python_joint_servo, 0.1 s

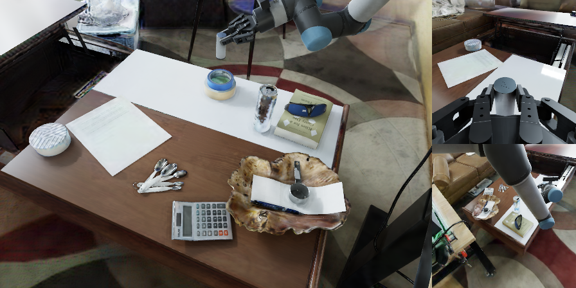R joints -213 7 56 -177 -28 -63, 812 -108 204, 64 64 -42, 70 -71 0, 30. Camera 337 610 691, 37 -53 -76, -81 -59 3
arm.servo_j([-3.720, 0.123, 0.977, -3.090, -0.483, -1.104])
arm.gripper.move(0.030)

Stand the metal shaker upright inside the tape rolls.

arm.servo_j([-3.719, 0.382, 0.646, -3.013, -0.483, -1.104])
arm.gripper.move(0.000)
